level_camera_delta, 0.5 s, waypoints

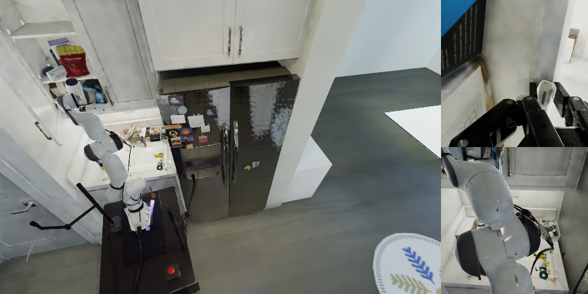R -1066 960 1328, -34 87 36, 19 43 -88, 21. Camera 1503, 0 72 69, 100 0 0

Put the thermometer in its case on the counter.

R524479470501500500479
